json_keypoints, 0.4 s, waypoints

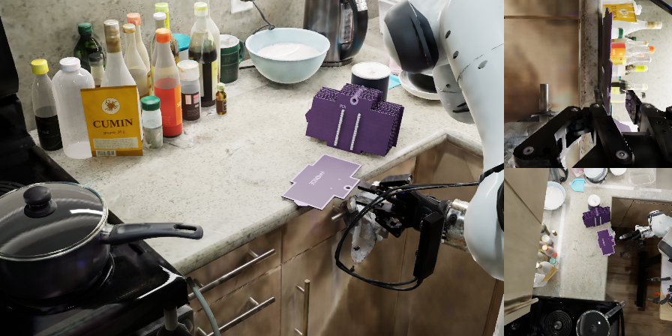R 485 -218 6, 94 35 0, 0 0 100, 31. Camera -243 638 764, 66 -52 -54, -62 -78 0
{"arm": {"points": [372.1, -259.9, 5.5, 484.8, -218.4, -19.6, 484.6, -218.3, 31.1]}}

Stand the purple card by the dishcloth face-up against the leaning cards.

{"arm": {"points": [405.6, -246.8, 6.4, 518.2, -205.6, -19.2, 518.4, -205.8, 31.3]}}
